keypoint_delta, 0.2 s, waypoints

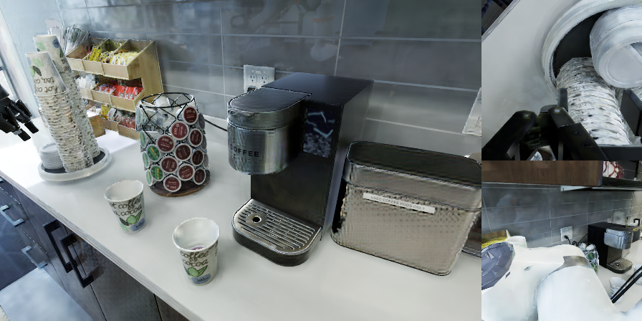R -662 311 769, 38 92 10, -19 -3 98, 51. Camera 474, -1 48 88, 100 2 0

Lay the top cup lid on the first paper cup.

R485506534510495491508498500
